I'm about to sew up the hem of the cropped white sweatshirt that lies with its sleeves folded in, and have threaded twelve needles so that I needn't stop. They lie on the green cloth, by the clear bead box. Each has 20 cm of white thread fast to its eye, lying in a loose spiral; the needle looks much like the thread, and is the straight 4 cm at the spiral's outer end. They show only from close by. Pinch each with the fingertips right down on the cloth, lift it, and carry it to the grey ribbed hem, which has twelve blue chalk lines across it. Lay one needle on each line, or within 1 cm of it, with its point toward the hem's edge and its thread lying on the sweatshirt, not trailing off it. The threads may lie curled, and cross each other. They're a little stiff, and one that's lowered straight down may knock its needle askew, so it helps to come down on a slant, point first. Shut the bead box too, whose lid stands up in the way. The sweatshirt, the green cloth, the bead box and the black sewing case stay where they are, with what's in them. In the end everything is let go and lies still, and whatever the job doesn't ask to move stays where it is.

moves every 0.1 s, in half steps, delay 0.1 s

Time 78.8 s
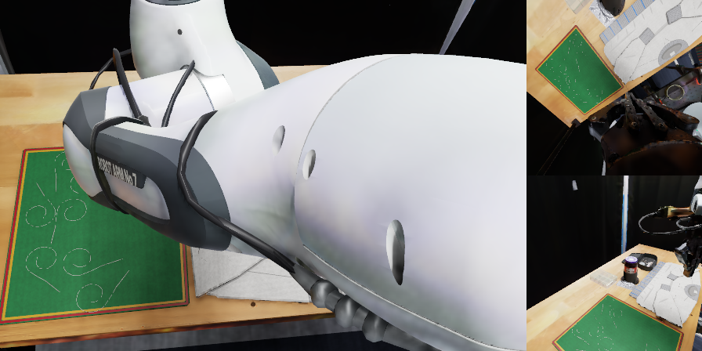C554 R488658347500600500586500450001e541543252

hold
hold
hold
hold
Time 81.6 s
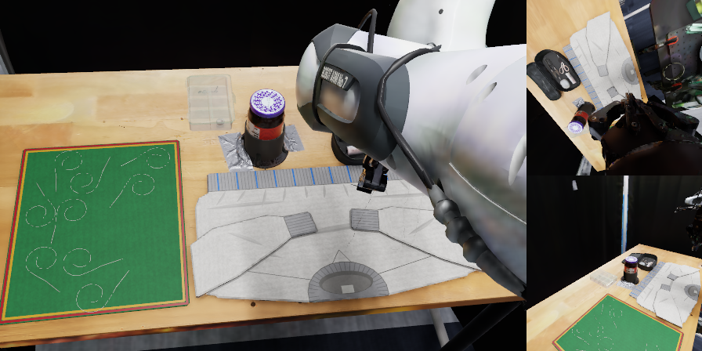C554 R552658359499600501469500405001e540543250

R591506532498556496499
R586512536499556498499
R580520543499556498499
R573528546499556498499
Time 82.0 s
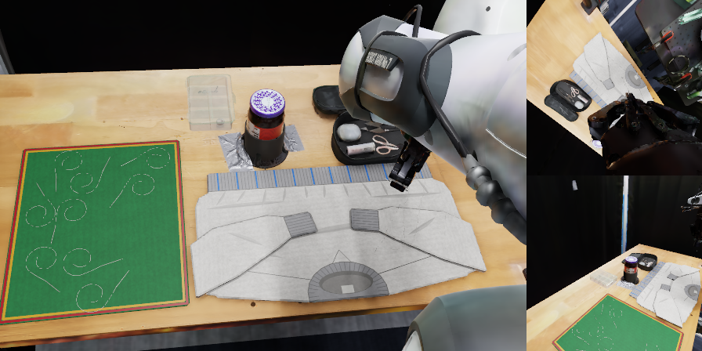C554 R564659361499600501443500418001e542543255

R562538552498556496499
R554548558498556496499
R539560564499556498499
R529568570499556498499
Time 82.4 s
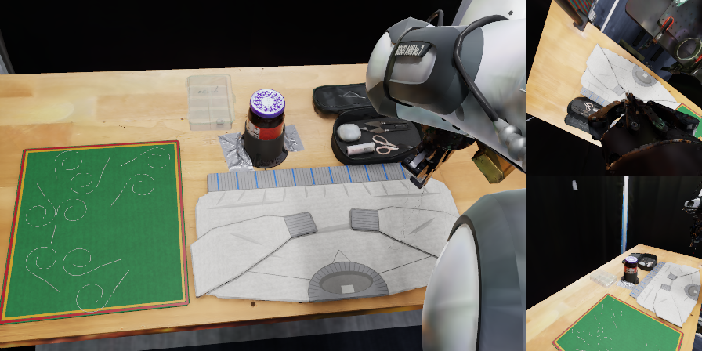C554 R573664366500600501422501438001e547543263

R521576573497556499499
R518580577497554499499
R517582579498546501499
R517586579500540500499
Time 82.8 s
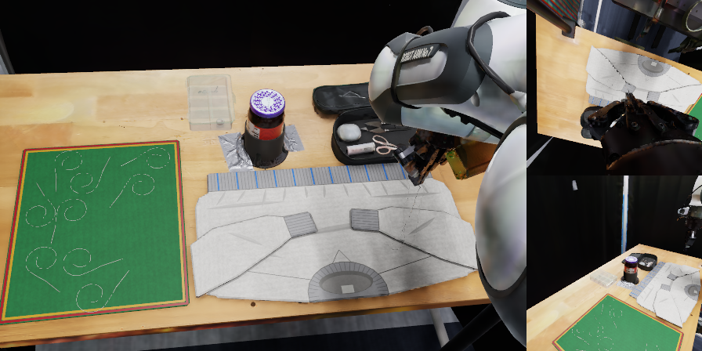C554 R576673374501600500408501462001e555544275

R517586579500532500499
R519588579500526500499
R519588579500522500499
R519590579499518498499
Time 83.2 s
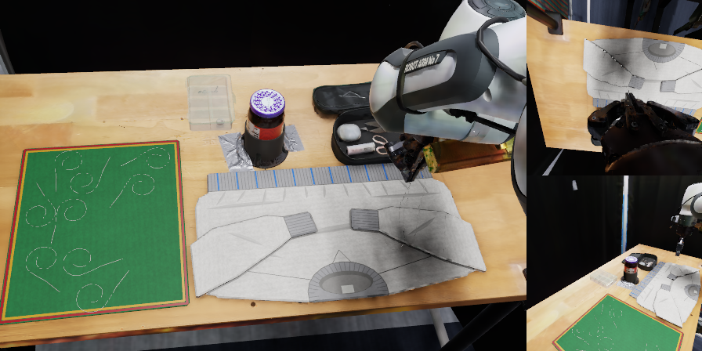C554 R577684383500600501403500478001e565549288

R515592580499516498499
R511592580499514498499
R506588579499510498499
R504580574498506496499
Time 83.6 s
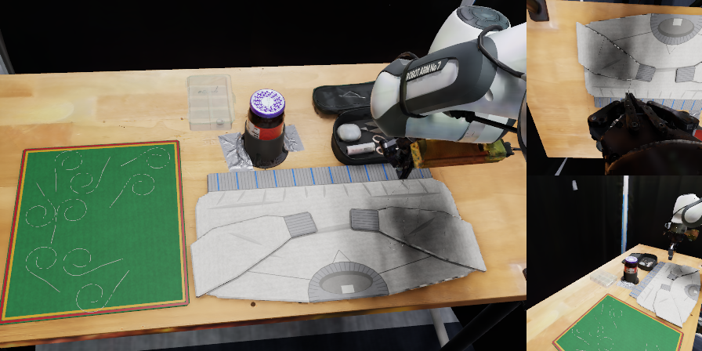C554 R579695392499600501401499486001e572557299

R504568563
R503560555
R505550545
R507544538
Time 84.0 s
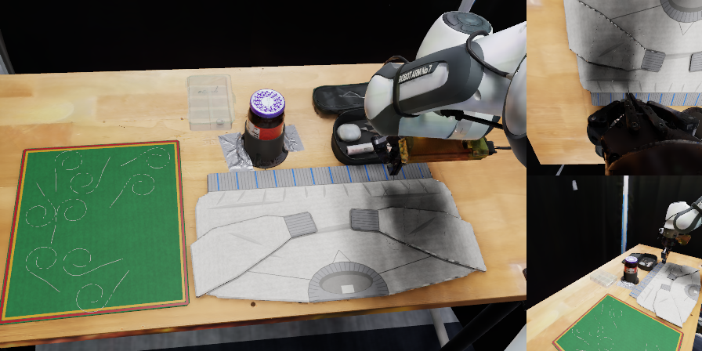C554 R578703400498600500401498488001e575564308

R507540532
R507536527
R508536520500500494499
R509536516500500494499
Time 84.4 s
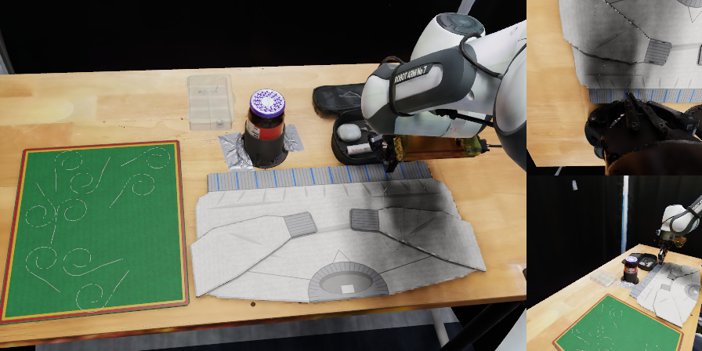C554 R578707404498600500401498488001e576568311

R509536511500500494499
R509534511500500494499
R508530510500498494499
R508524510500498494499
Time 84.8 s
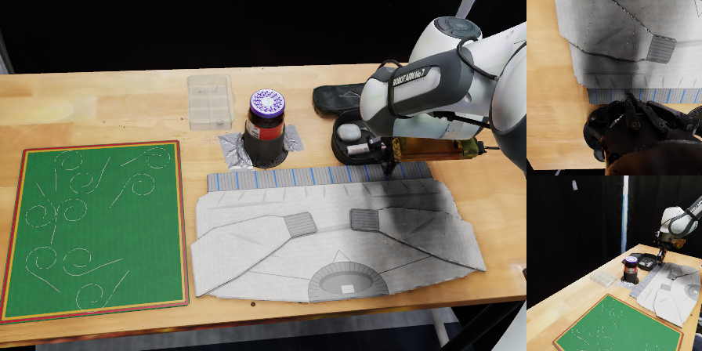C554 R578709405498600500401498488001e576570313

R507520508500498494499
R507518508500498494499
R507518506500498494499
R507518506500498494499
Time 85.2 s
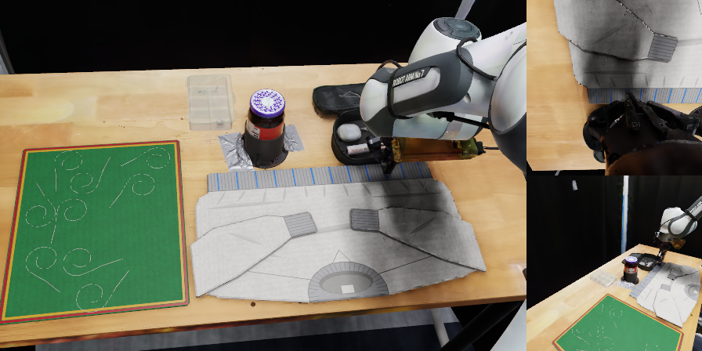C554 R578710405498600500401498488001e576571313

R506518504
R503512503
R503506503
hold
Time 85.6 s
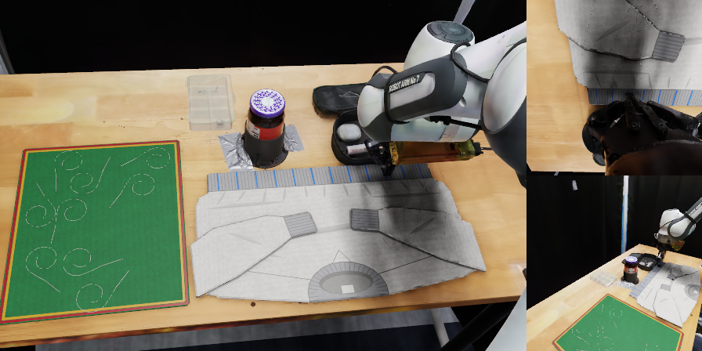C554 R579712406500600500401500487001e576572315

hold
hold
hold
R498498496
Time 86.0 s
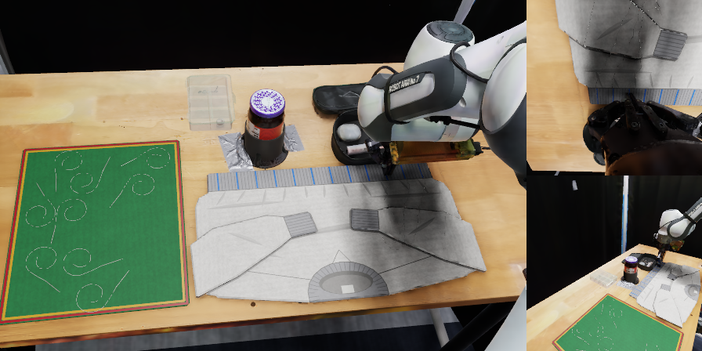C554 R579712406501600500401501487001e576572315

R498498496
R498498496
R498498496
R498498496
R498498496
R498498496
R498498496
R498498496
R498498496
R498498496
R498498496
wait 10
R500500500500500500523
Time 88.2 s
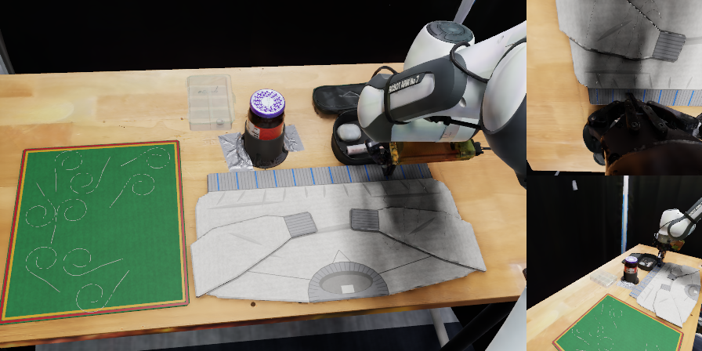C554 R579712406501600500401501487001e576572315

R500500500500500500523
R500500500500500500520
R500498500500500500512
R497478499
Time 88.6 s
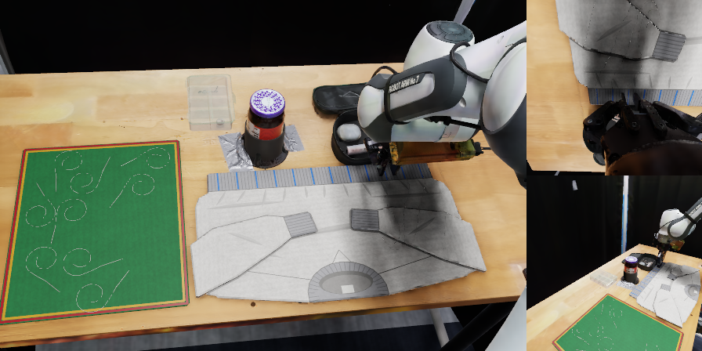C554 R579712406501600500401501487022e576571314

R493460499
R467434483500506500500
R442416463498510501500
R421408448496512502500
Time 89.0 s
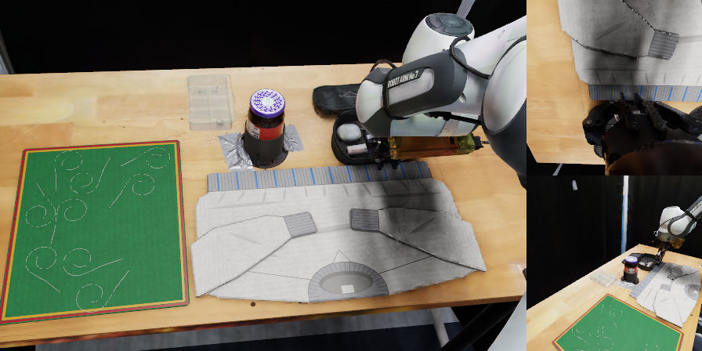C554 R577707407501600502401501488024e574569312

R412406439496512500500
R417414439496512500500
R422424441496512500500
R427438443496512502500
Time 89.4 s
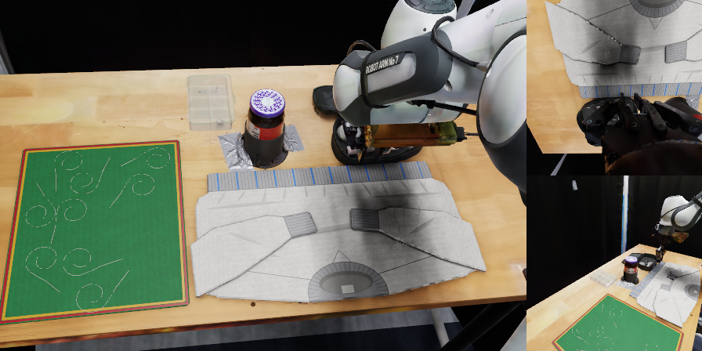C554 R564694401501600502400501493024e567559304

R431448446496512502500
R429460447496512502500
R425468448496514502500
R421478450496514502500
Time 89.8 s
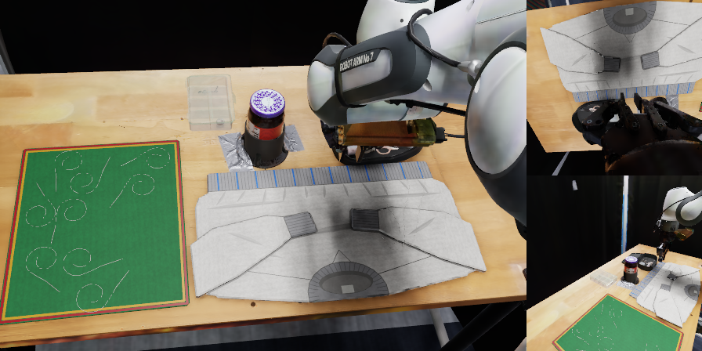C554 R553687394501600501400502499024e561553297

R418486451496514502500
R418496451496514502500
R418504453499514503500
R418508458499514503500
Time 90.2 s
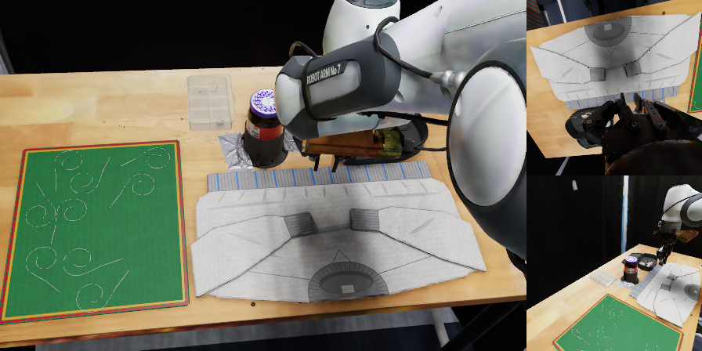C554 R540686387502600500400502505024e556551293

R419510460502514504500
R418512464502514504500
R417512465502514504500
R417512465503514503500
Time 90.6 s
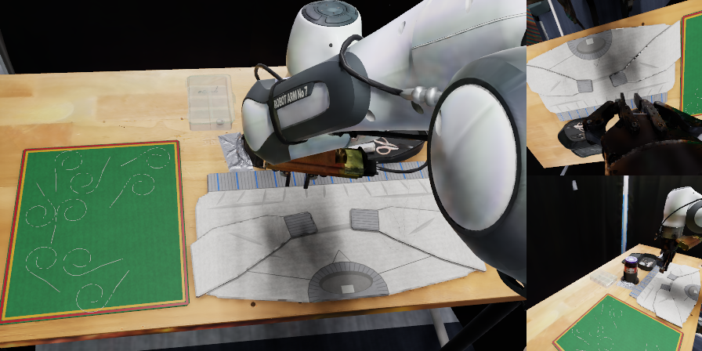C554 R528689379502600499401502511024e553550291

R415510466503514503500
R417510467503514501500
R417510467503514501500
R418510469503512501500
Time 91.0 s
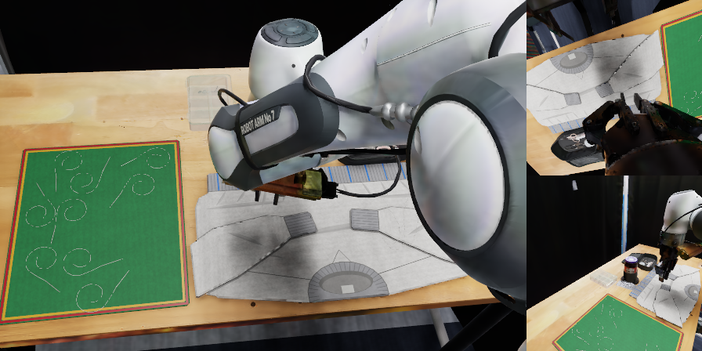C554 R515692373501600498402501519024e550550291

R419512470503512501500
R419514470503512501500
R419518470503512501500
R415520472503512501500
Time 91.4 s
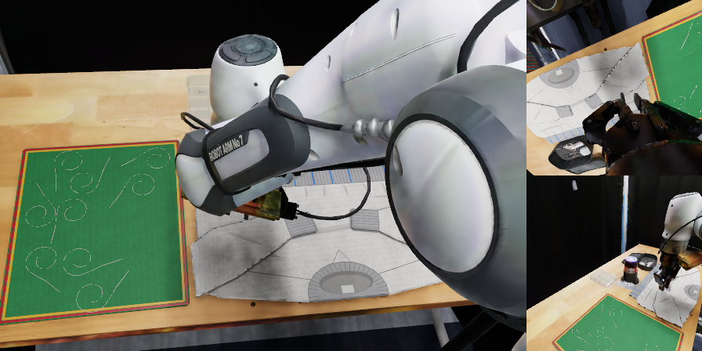C554 R504693366501600499403502525024e546550290

R413522473501512502500
R411526473501512502500
R410528474501512502500
R410528474501512502500
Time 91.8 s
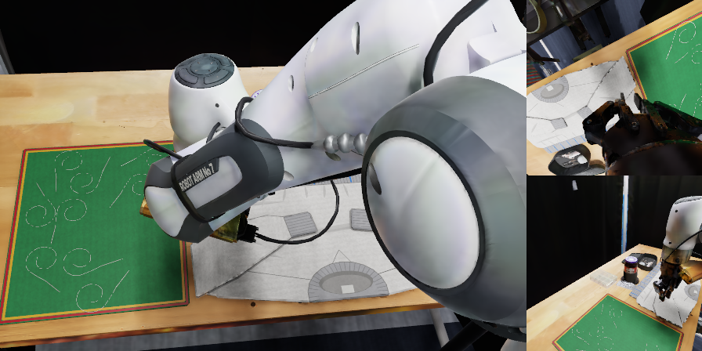C554 R492695360502600499405502531024e543551291

R408528477500512504500
R407530479500512504500
R407532484499512503500
R407534484501512502500
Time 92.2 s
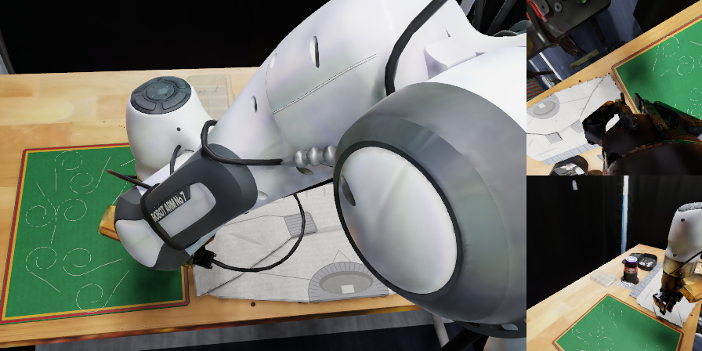C554 R480698352502600500407502537024e539552292

R407536484501514502500
R410538487501512502500
R418536490499512503500
R431534496499510503500
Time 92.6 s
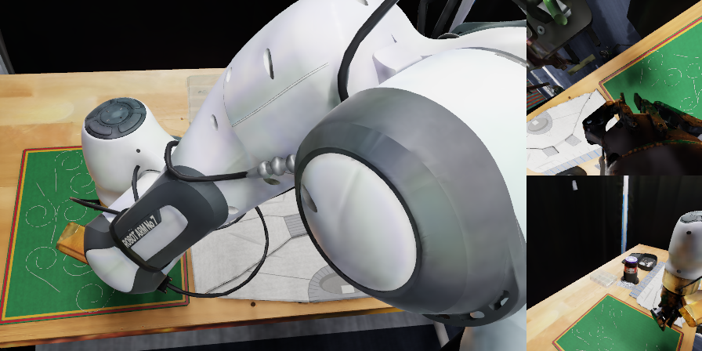C554 R469702346502600500410502543024e534555295

R443534504501508502500
R454534508
R461534510
R465532510
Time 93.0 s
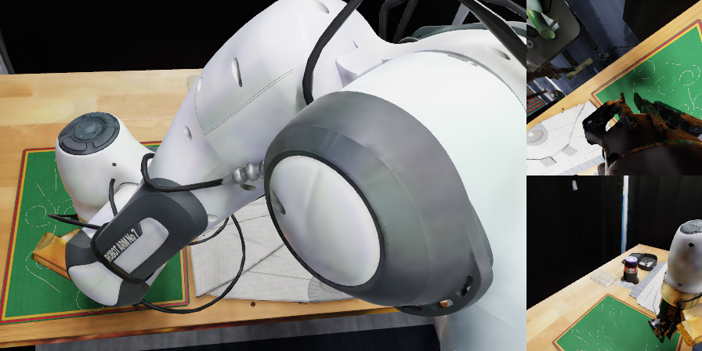C554 R462706343501600500411501546024e530558298

R470530512499502503500
R473528513
R476528514
R476530514
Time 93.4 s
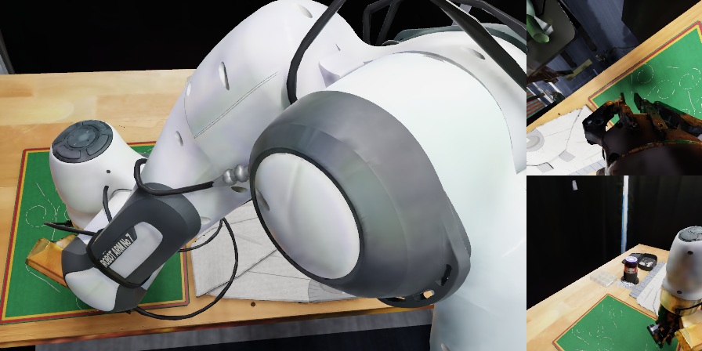C554 R460708343501600499412501547024e528560299

R477528514
R478524515
R481518516
R483514518
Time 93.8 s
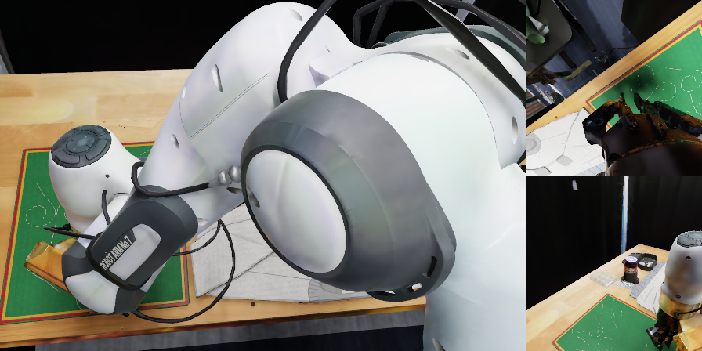C554 R459710342501600499412501547024e527561300

R483512518
R484512515
R486512512
R490510508
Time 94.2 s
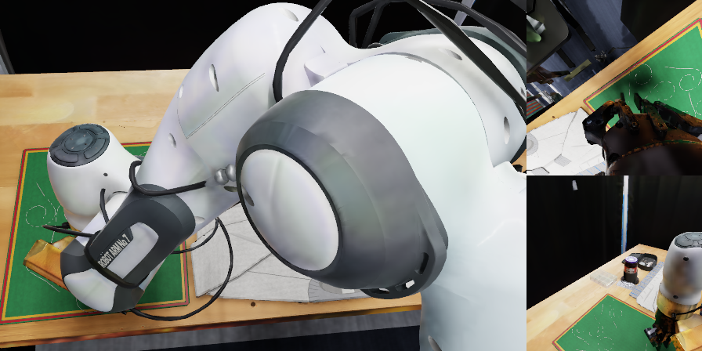C554 R458710344501600499412501547024e527562301

R495506504
hold
hold
hold
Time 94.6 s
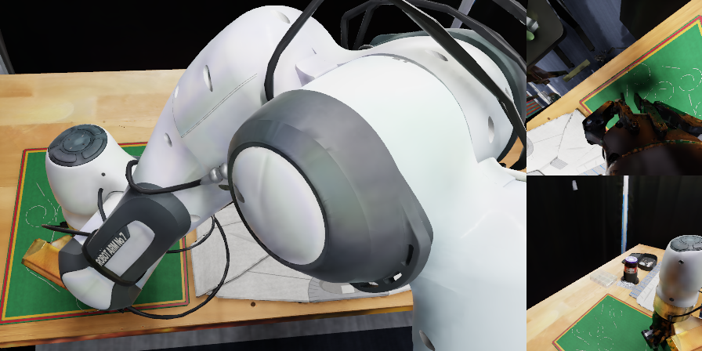C554 R457712345500600499412501547024e526563302

hold
hold
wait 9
R503500497
R503500497
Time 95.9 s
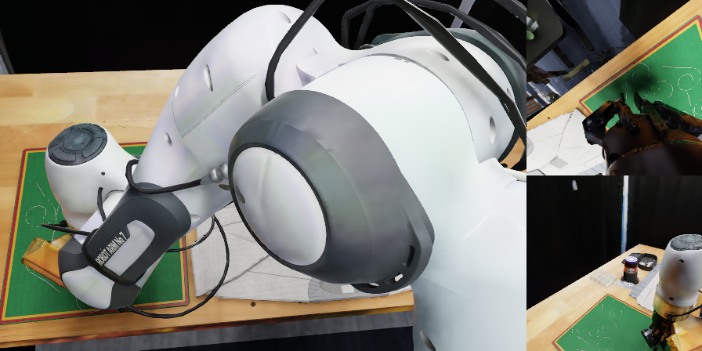C554 R457711345500600499412500547024e526563302

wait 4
R498508501
R498514501
R498520501
R497526503
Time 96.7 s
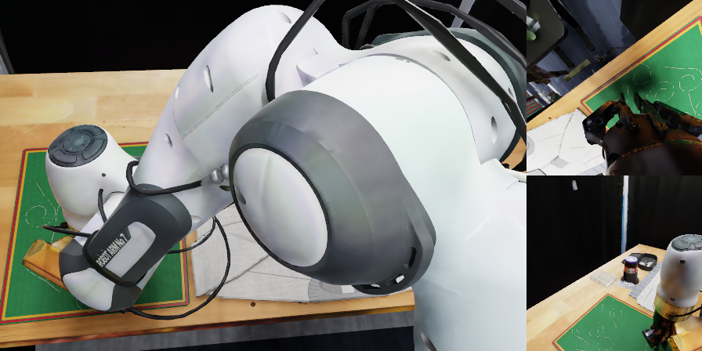C554 R457712344501600499412501547024e526563302

R495526504
R495530504
R493532505
R493530505
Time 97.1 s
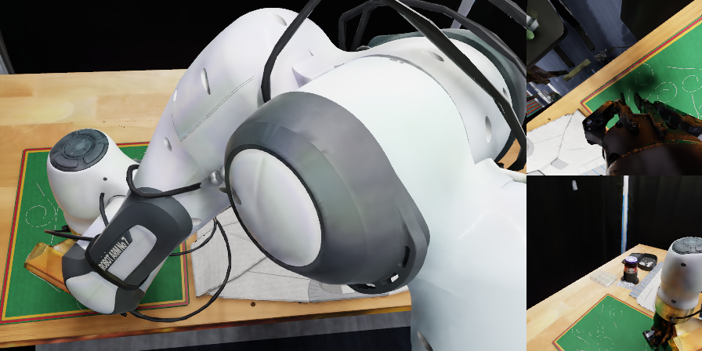C554 R458713344501600500412501547024e525563302

R493524505
R493522505
R493522505500502500476
R493522505500502500476
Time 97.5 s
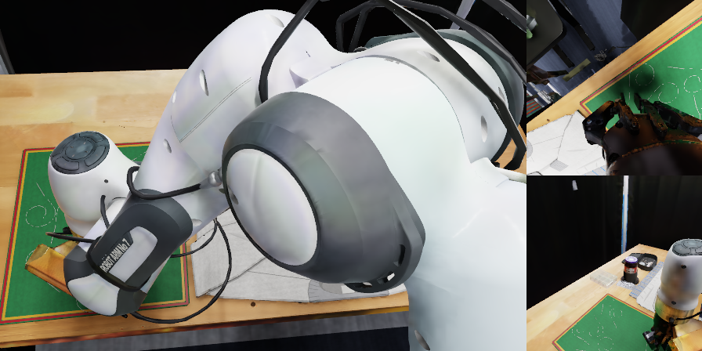C554 R458714344501600500412501547022e525564303

R495522504500502500479
R494522502498500501489
R494522502
R494522502
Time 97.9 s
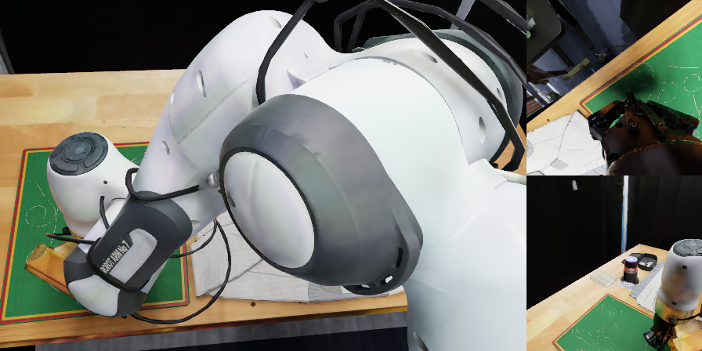C554 R458714344501600501412501547000e525564302

R494522502
R494522502
R494522502
R494522502
R494522502
R494522502
R494522502
R494522502
R494522502
R494522502
R494522502
R494522502
R494522502
R494522502
R496504500
R496486500
R496452500
R496416500498496501499
R506372500497492499499
R522342500497490497499
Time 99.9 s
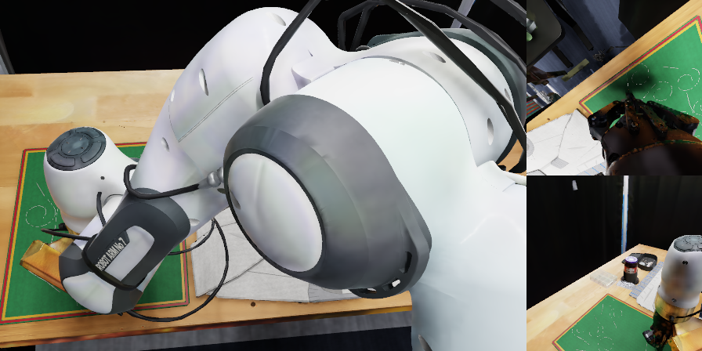C554 R456710345500600501412499548000e526562300

R548330500497488497499
R568332498497486497499
R589344496498486496499
R601356493498486496499
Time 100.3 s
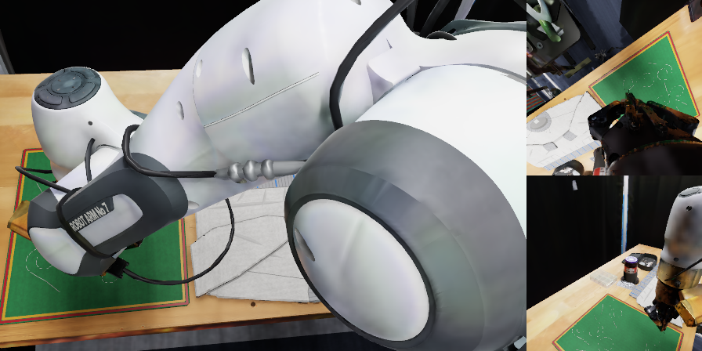C554 R459687348500600500410499544000e533552288

R598374490497486497499
R590386487497488497499
R576404486497488499499
R566418486497490499499
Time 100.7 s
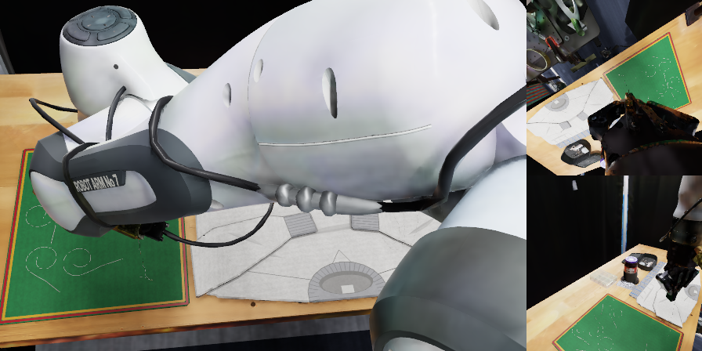C554 R471669350501600501408500540000e540545273

R552438485496490500499
R543450485496492500499
R529468486496494500499
R520480485496494500499
